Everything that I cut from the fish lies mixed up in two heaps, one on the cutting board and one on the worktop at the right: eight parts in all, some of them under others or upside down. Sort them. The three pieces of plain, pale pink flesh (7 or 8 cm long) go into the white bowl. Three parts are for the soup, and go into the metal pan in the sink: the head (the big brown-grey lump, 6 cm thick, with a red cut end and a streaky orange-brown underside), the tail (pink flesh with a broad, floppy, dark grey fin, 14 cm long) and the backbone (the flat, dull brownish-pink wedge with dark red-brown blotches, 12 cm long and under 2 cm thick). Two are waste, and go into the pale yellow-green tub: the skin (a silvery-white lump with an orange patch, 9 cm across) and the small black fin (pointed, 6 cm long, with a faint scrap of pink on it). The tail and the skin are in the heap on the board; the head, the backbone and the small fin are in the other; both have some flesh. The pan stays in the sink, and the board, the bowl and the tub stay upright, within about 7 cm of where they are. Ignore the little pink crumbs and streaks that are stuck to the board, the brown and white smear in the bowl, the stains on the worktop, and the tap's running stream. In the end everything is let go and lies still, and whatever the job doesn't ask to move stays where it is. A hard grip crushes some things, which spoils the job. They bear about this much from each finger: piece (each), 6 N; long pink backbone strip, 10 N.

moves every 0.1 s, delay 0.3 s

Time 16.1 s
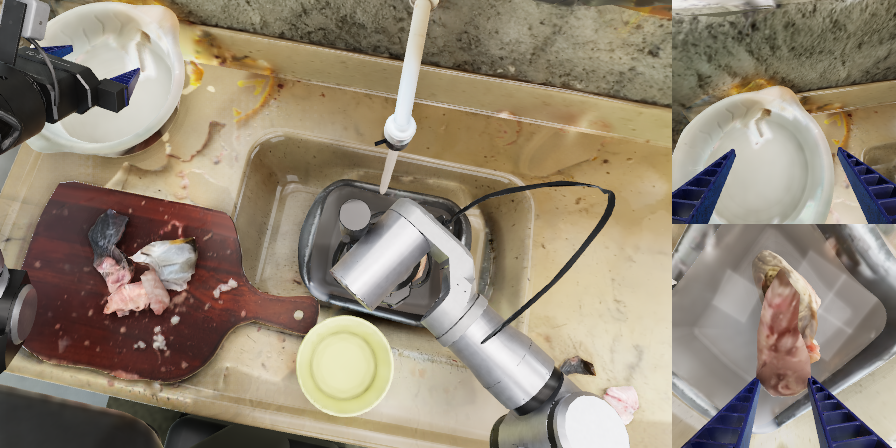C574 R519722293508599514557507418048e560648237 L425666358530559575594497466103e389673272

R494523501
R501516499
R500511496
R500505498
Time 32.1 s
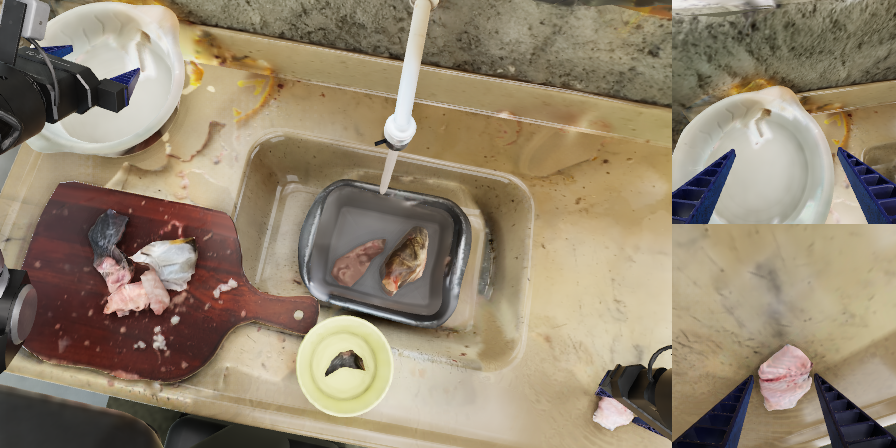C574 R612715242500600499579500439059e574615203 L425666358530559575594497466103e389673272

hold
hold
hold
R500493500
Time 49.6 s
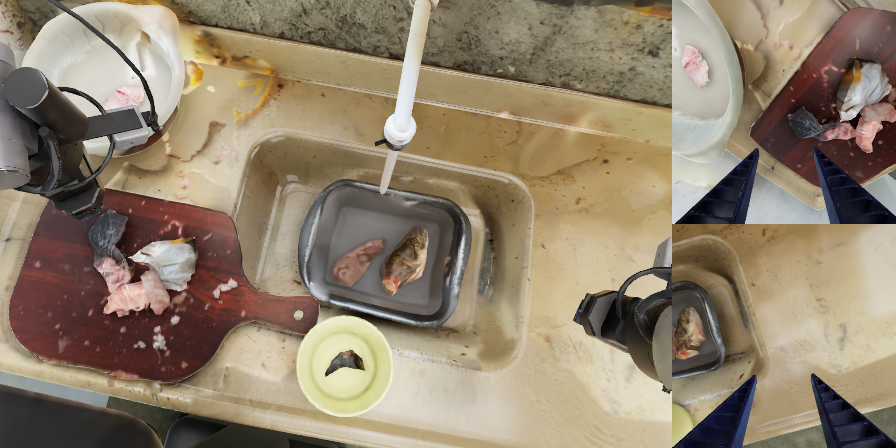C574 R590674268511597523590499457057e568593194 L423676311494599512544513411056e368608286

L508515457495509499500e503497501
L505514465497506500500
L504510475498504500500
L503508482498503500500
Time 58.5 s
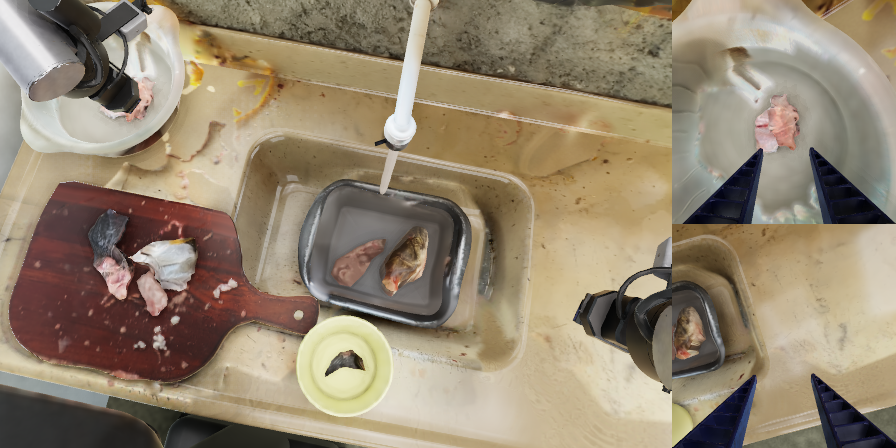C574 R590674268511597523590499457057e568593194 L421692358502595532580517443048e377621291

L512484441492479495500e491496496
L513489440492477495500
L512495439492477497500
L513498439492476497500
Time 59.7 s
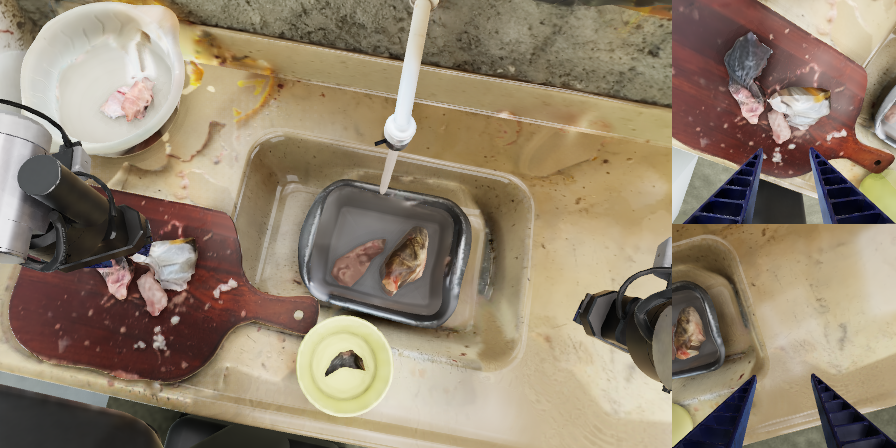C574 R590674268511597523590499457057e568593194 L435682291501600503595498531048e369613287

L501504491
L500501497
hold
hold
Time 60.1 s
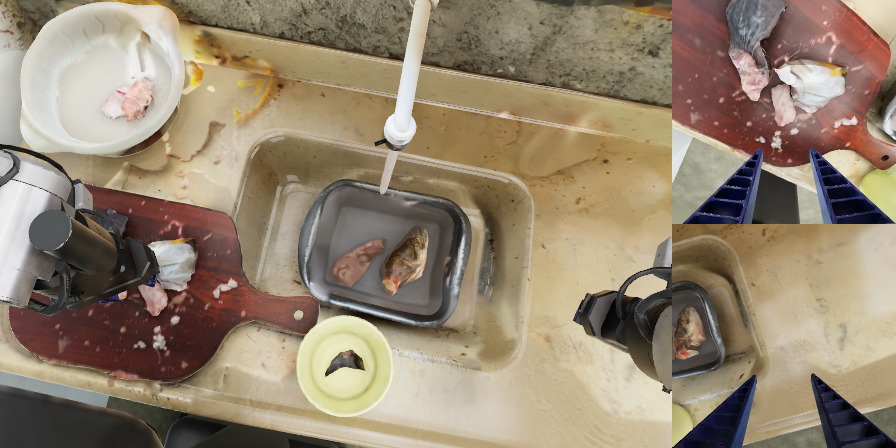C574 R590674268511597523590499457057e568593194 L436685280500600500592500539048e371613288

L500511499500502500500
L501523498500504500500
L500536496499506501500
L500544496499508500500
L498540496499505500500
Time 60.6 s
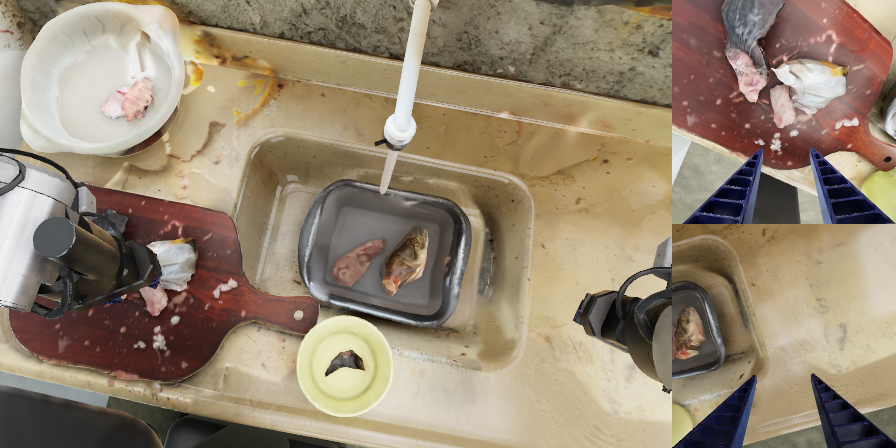C574 R590674268511597523590499457057e568593194 L437689280500600501593499538048e371615288

L498532496
L499521498
L499514499
L500507500e501509500
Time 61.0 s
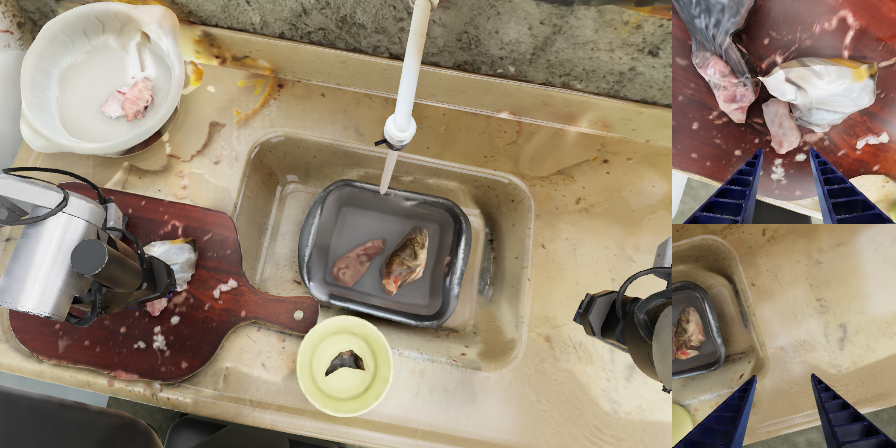C574 R590674268511597523590499457057e568593194 L437704279501600501595499530048e372623289

L500503499e501507500
hold
hold
hold
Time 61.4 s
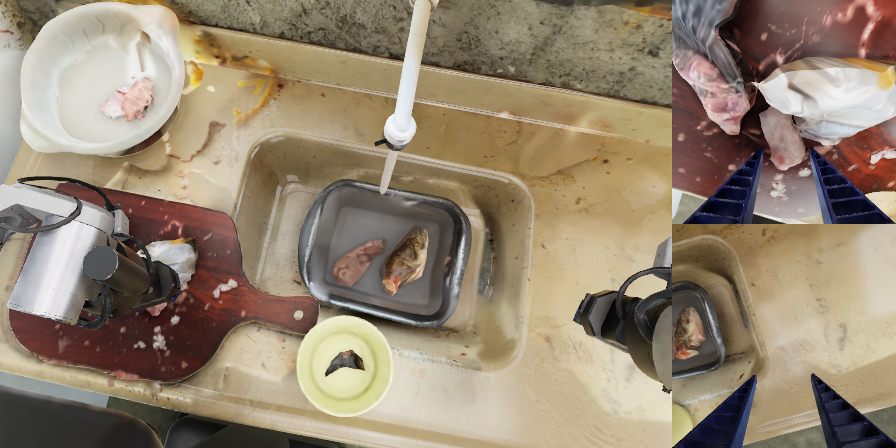C574 R590674268511597523590499457057e568593194 L437709279500600500595499531048e372627289

L500500500499500501480
L500500500499500501480
L500500500500500500489
hold
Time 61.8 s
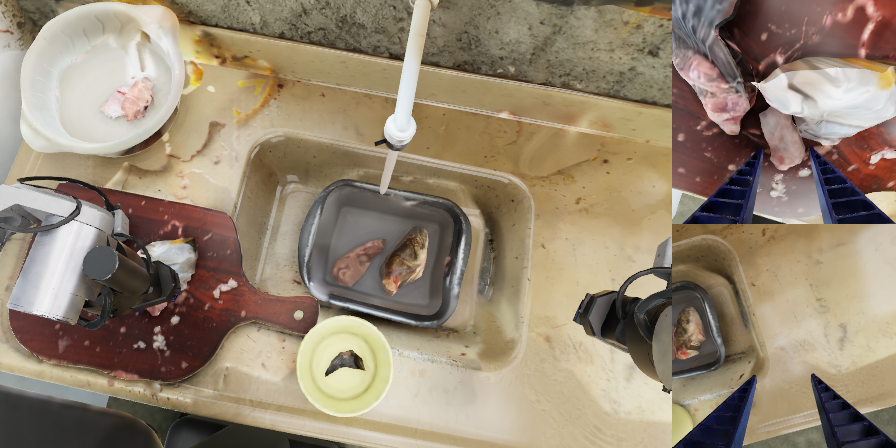C574 R590674268511597523590499457057e568593194 L437709279500600500595500531044e372628289

hold
hold
hold
L498495499
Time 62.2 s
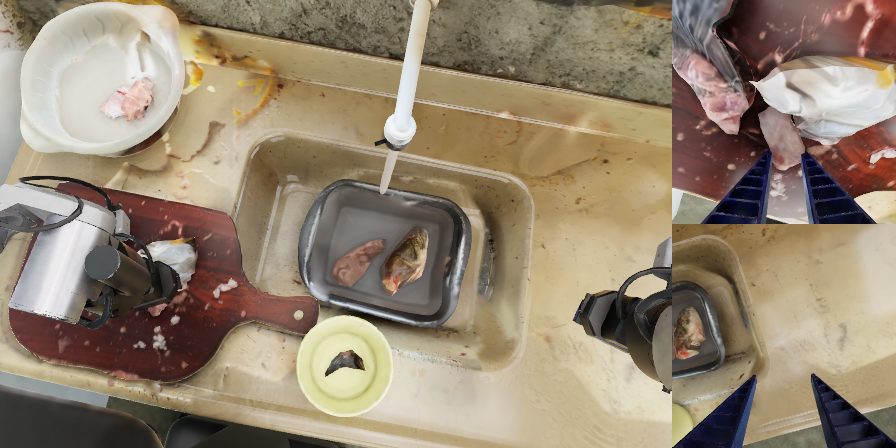C574 R590674268511597523590499457057e568593194 L437709278500600500595500530030e372628289

L497490497
L498480502
L498473507
L499472511
L499473512
L500484508
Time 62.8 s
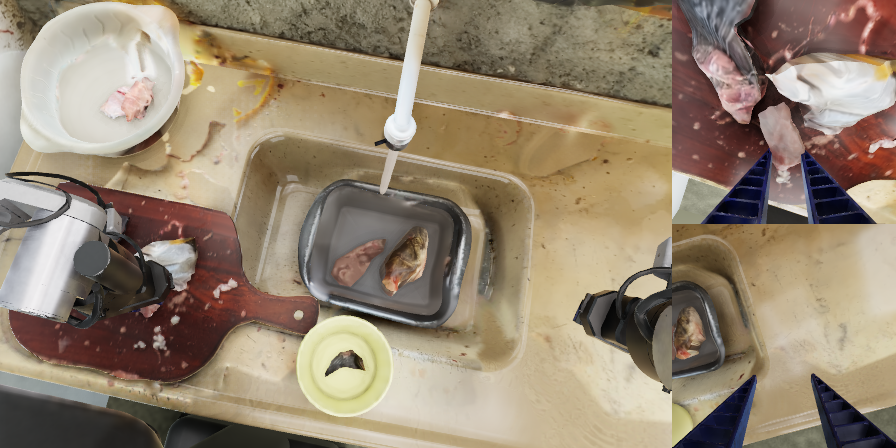C574 R590674268511597523590499457057e568593194 L435704278500600499595501531030e371625289

L502494504
hold
hold
L500490503
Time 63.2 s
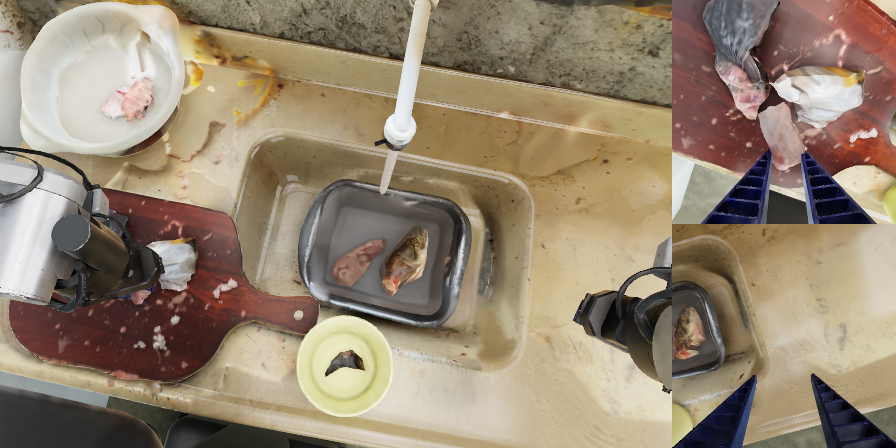C574 R590674268511597523590499457057e568593194 L435696281500600500595500531030e370620288

L499480507501502500500
L492475528503507500500
L485474544504511501500
L480476556506514502500
L479478561507518502500
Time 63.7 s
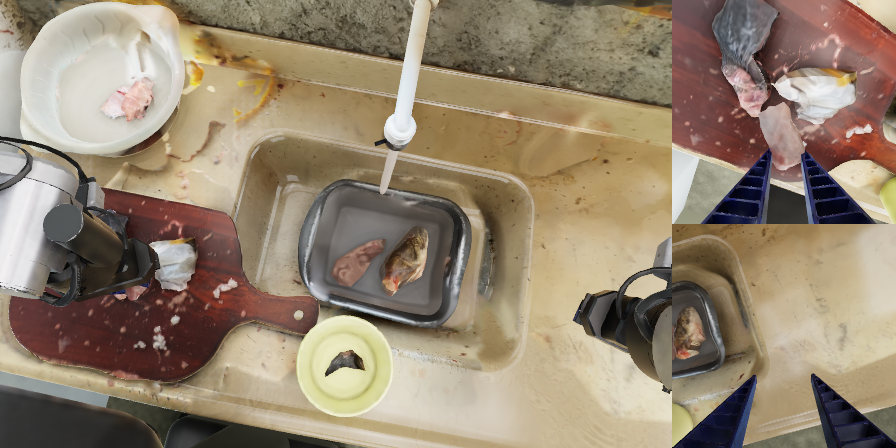C574 R590674268511597523590499457057e568593194 L434691284500600500596500527030e369617288

L478482564508519504500
L478485564509521505500
L477492563508522506500
L477498564507522506500
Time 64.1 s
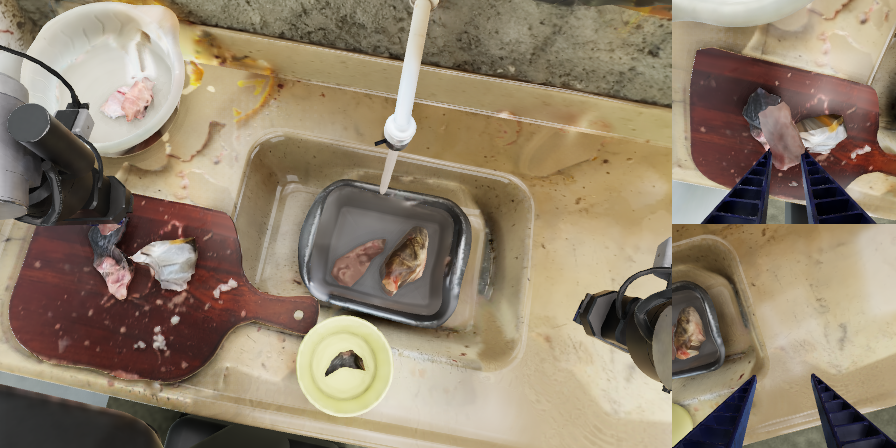C574 R590674268511597523590499457057e568593194 L427683303498600507600502505030e366613286

L478510562507522507500
L478519560507521507500
L480531552505518507500
L481537548505515507500
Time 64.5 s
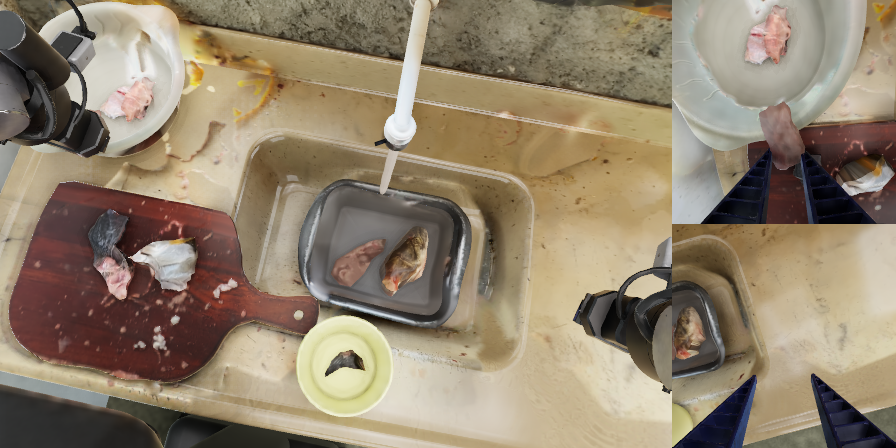C574 R590674268511597523590499457057e568593194 L416679334494597523594513467030e367613286

L486541534503512506500
L489540524502508505500
L495533512501505502500
L498528504
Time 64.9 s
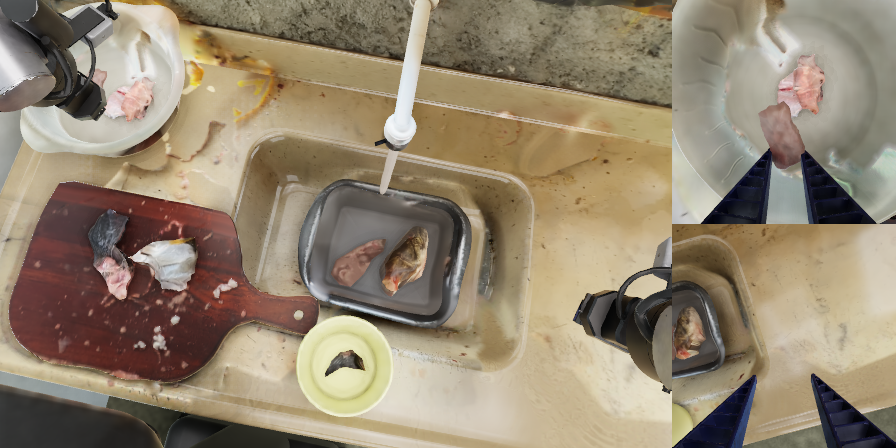C574 R590674268511597523590499457057e568593194 L408692356492594533580526445030e371619289

L500517502
L501511500
L501504501
L501502500
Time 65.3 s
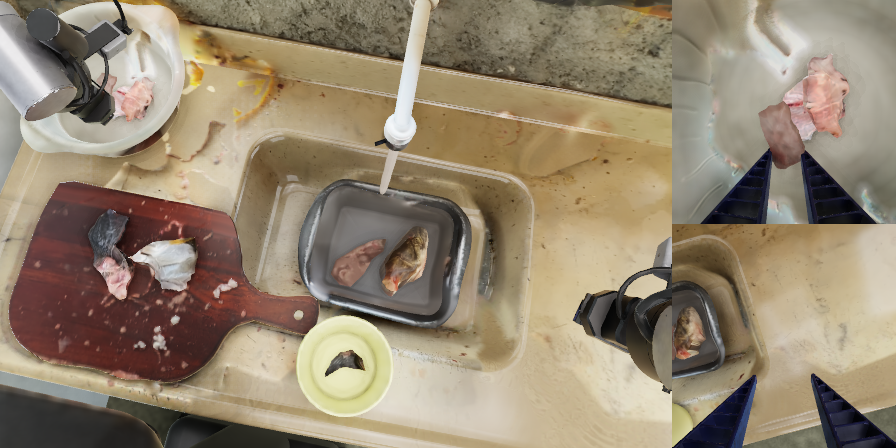C574 R590674268511597523590499457057e568593194 L406704361491593535576529441030e373626290

hold
hold
L501500500500500500512
L500500500500500501512
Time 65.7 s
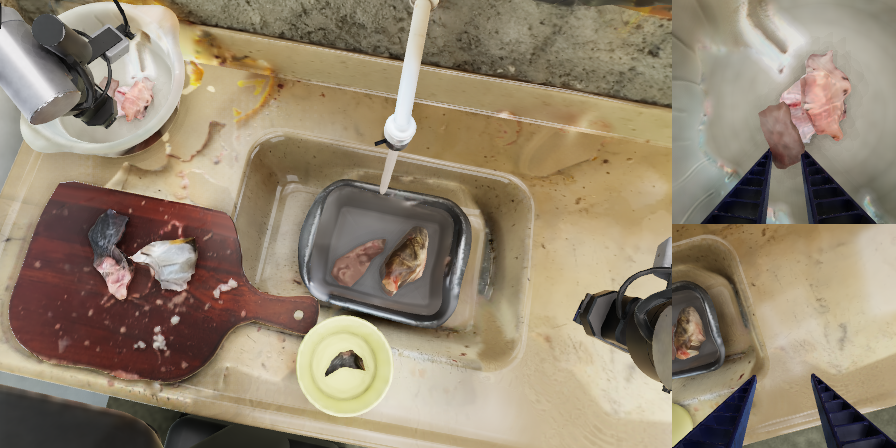C574 R590674268511597523590499457057e568593194 L406706361491593534575529441030e373627290

L500500500500500501507
hold
hold
hold
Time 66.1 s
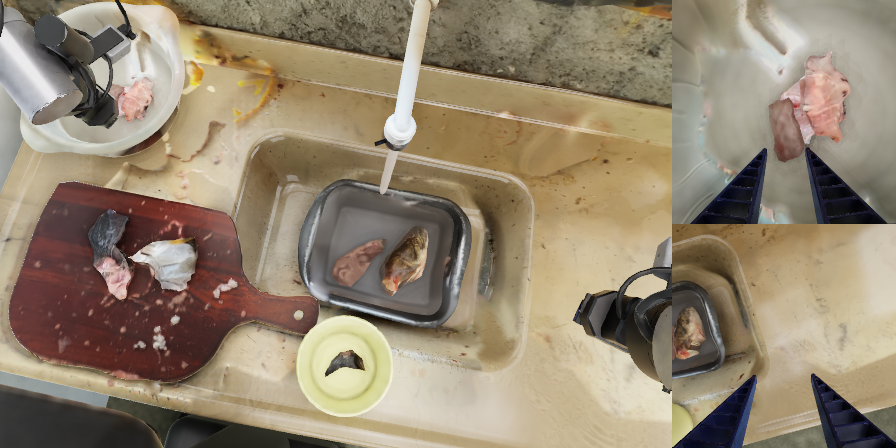C574 R590674268511597523590499457057e568593194 L406706361491593535575529441041e373627290

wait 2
L501491497
L502482494
L505466486500497498500
L508455478500494496500
L514457472499484492500
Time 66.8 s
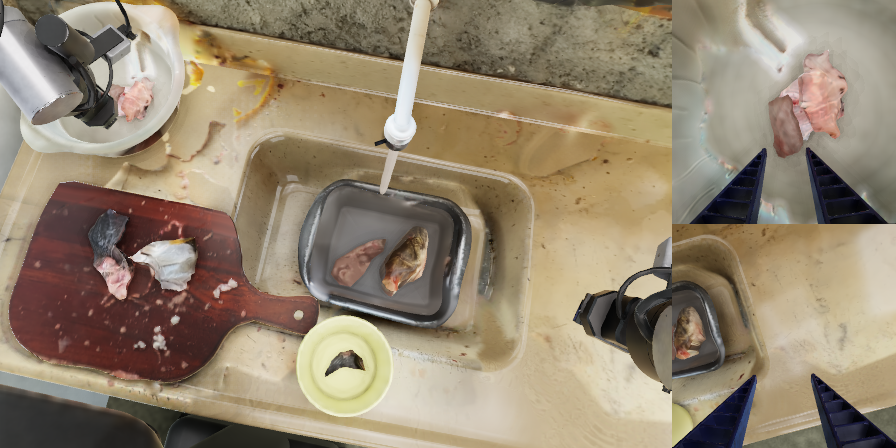C574 R590674268511597523590499457057e568593194 L406704360490593534575530441041e373625290

L517466467498474489500
L517476466497471490500
L517483467497471490500
L517490469497471490500e497500499
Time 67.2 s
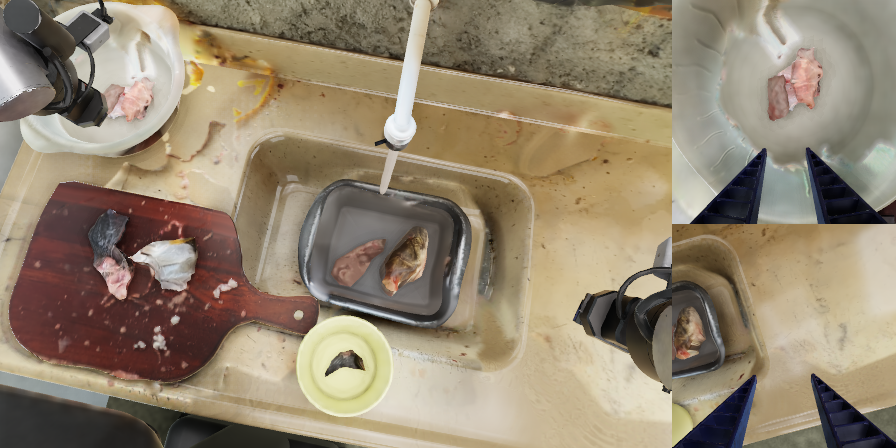C574 R590674268511597523590499457057e568593194 L410689349492595531588522457041e369618288

L516493470497471491500
L516498469496471492500
L516499469496471492500
L516501470495471493500
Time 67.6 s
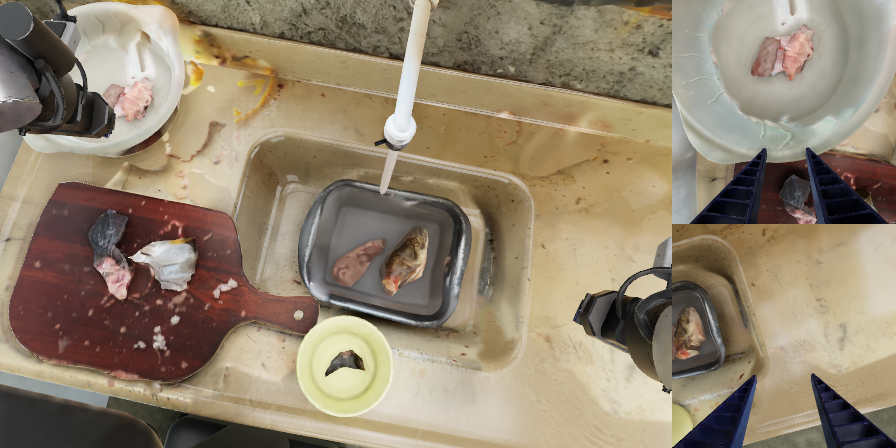C574 R590674268511597523590499457057e568593194 L417682336494597523600506501041e368616287

L515501470495470494500
L517502468495470495500
L517502467495471495500e500493499
L518502465495471496500e501492500
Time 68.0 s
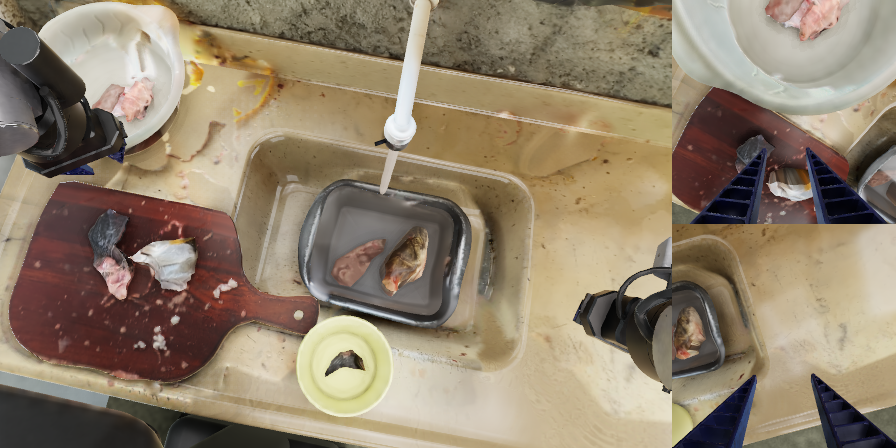C574 R590674268511597523590499457057e568593194 L424682323496599514588497547041e368616287

L518501465496470497500
L519502466496477497500
L517502469496482498500
L513501477498488499500
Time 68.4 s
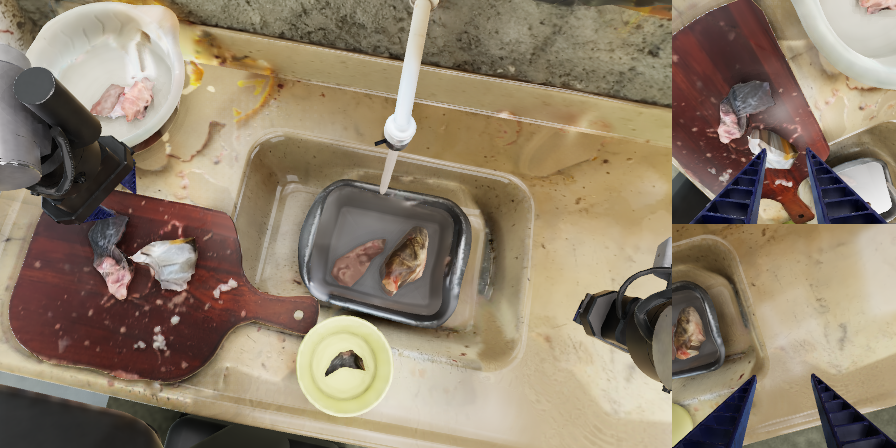C574 R590674268511597523590499457057e568593194 L431683309498600505556497582041e368614287

L510500483499493499500
L505500491499497499500
L502500496
hold
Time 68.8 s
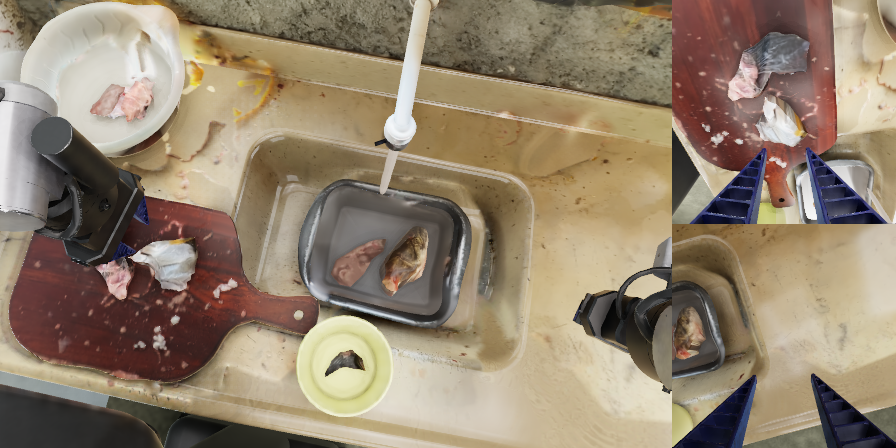C574 R590674268511597523590499457057e568593194 L437683298500600501534500594041e370614288

hold
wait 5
L500511502498500501530
L500523503496500502530
L499537502493499503516
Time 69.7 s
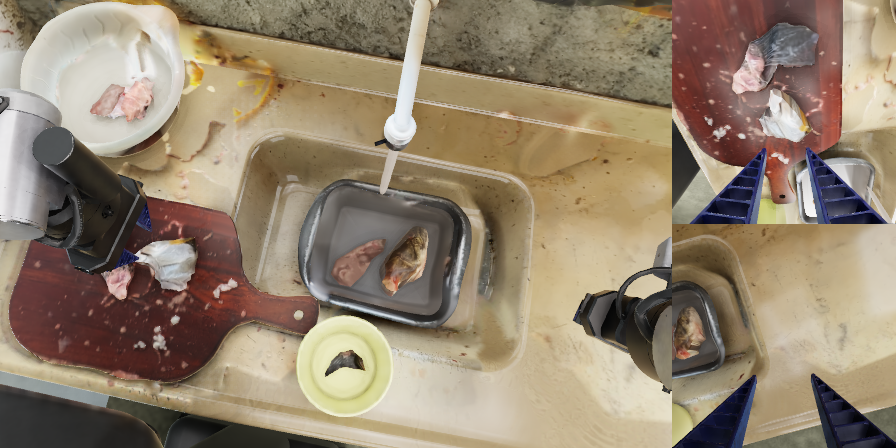C574 R590674268511597523590499457057e568593194 L438683296500600500533500595041e371615288

L499544501490499503500
L498541499493499502500
L498533499
L499522497
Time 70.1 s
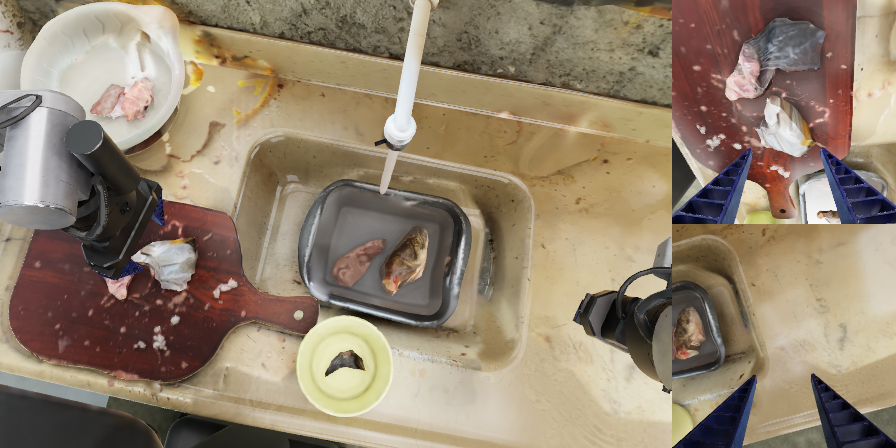C574 R590674268511597523590499457057e568593194 L438694297498600492533508594070e373620290

L500515497
L500507499
L500502500
L500501500
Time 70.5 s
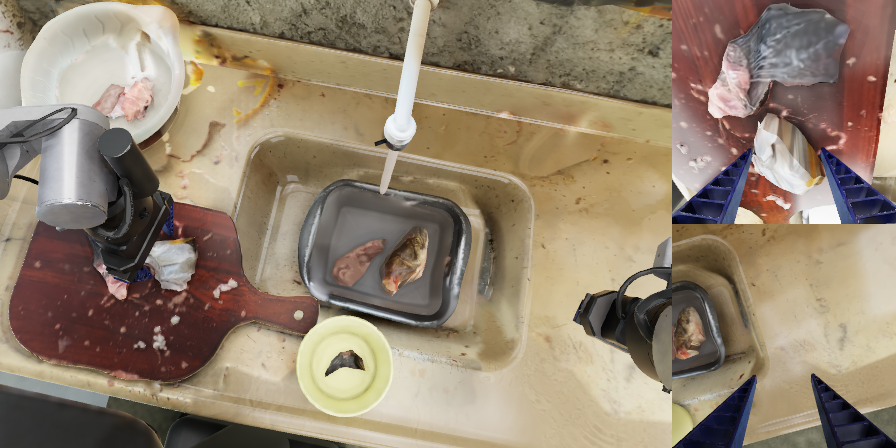C574 R590674268511597523590499457057e568593194 L437705296497599489532512594070e374626290

hold
L500500500501500501460
L500500500501500501460
L500500500500500500460
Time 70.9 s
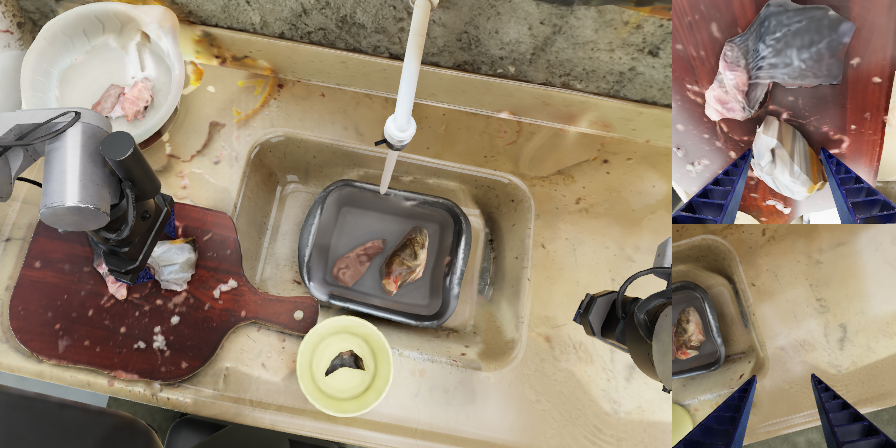C574 R590674268511597523590499457057e568593194 L437707296497599488532512594070e374627290

L500500500500500500460
L500500500500500500460
L500500500500500500460
L500493500
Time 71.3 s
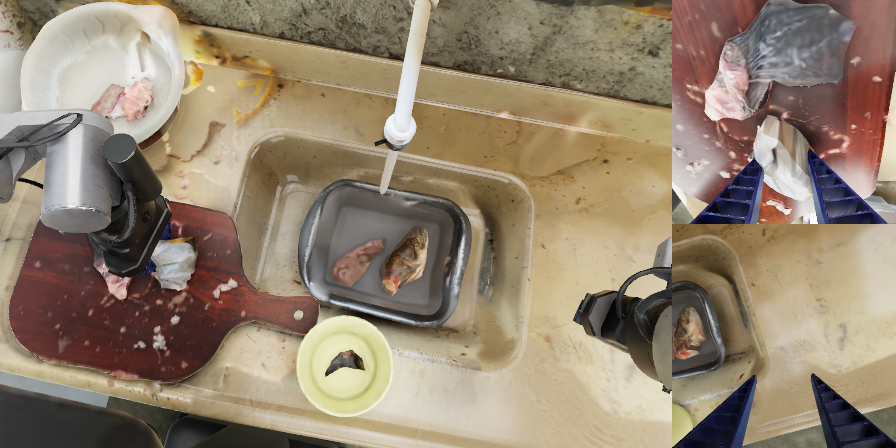C574 R590674268511597523590499457057e568593194 L437707296496599489532512594041e375627290

L500486500
L503476500
L506470498
L511473496
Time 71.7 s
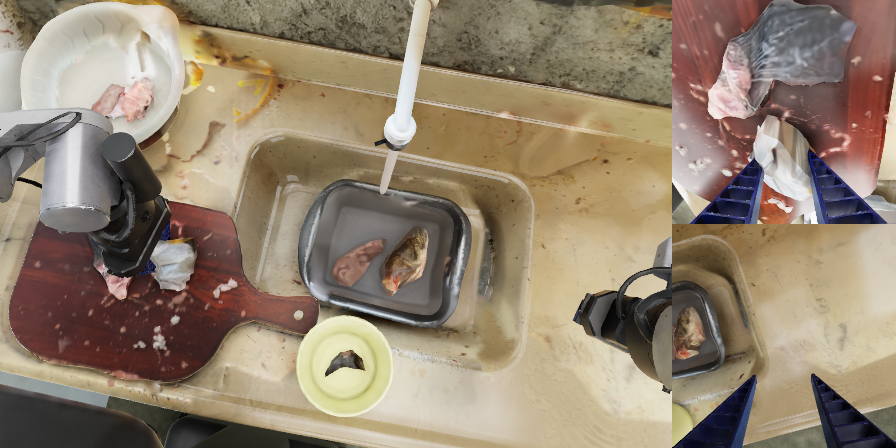C574 R590674268511597523590499457057e568593194 L437706296496599488532512594041e375626290

L513479494
L509489495
L503497499
hold
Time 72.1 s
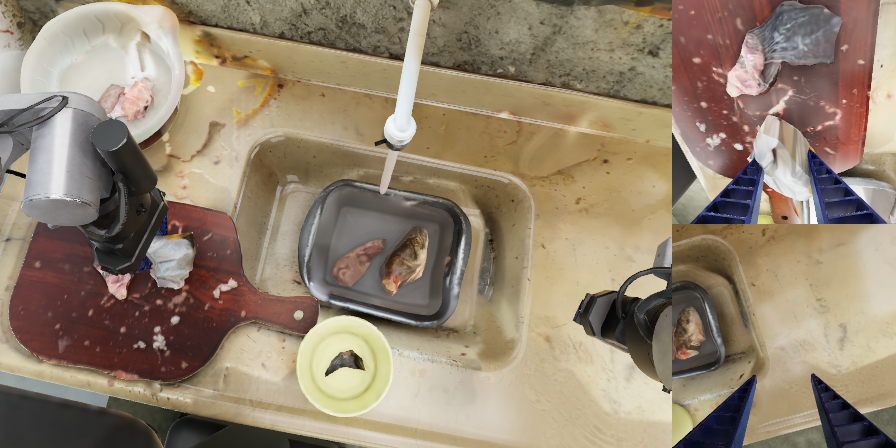C574 R590674268511597523590499457057e568593194 L440695295496599489531512594040e376622291

hold
L508496495500505499490
L516491491500509498490
L529483484500520495490
L537479480500529493490
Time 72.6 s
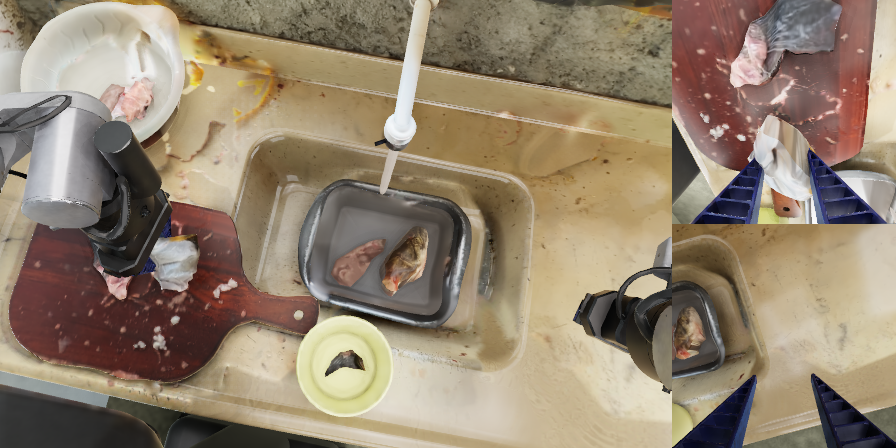C574 R590674268511597523590499457057e568593194 L442693294497599489533512594040e379621291

L538478480501532491490
L535480482502532491490
L533481483502533492490
L531482484502533492490e524490501
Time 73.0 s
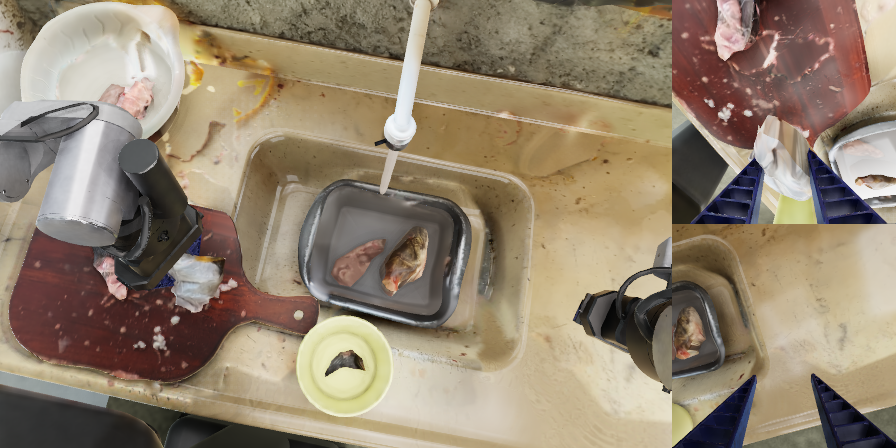C574 R590674268511597523590499457057e568593194 L454687287501599489562508578040e387619293

L530483485503532492490e522489500
L529485485504532492490
L529486484504532492490
L529486486505532492490
